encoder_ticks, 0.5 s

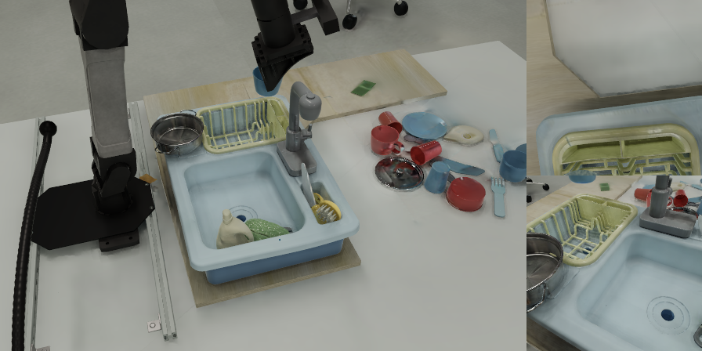R joints 10 97 93 -70 1 18, 322 66 180, 28 3 -96, -13 -99 -7, 3. Camera 81 -704 701, 21 70 -68, 96 -29 0
2158,3149,3108,1252,2056,2249,3

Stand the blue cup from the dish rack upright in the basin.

2083,2956,2933,1262,2019,2145,0
